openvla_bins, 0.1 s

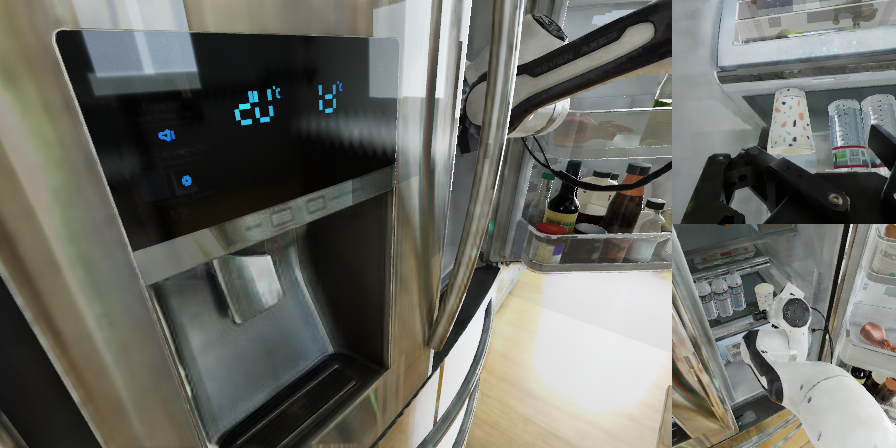R 178 -186 779, -43 32 84, -79 31 -52, 88. Camera 497, -5 -90 -43

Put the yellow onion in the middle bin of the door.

128 128 128 128 127 128 255
